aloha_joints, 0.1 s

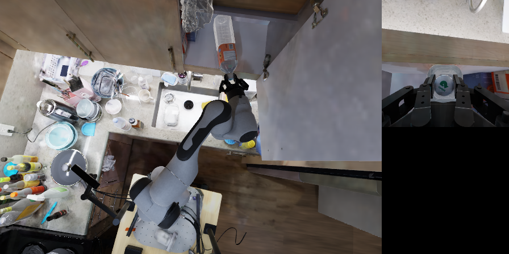R joints -32 -20 3 -117 63 132 59, 571 -180 697, 86 27 -43, -30 95 0, 28. Camera 162 -82 1532, 17 4 -99, 21 -98 0
[-0.554, -0.356, 0.047, -2.042, 1.099, 2.296, 1.029, 0.33]

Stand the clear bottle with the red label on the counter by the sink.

[-0.554, -0.356, 0.047, -2.042, 1.099, 2.296, 1.029, 0.00]
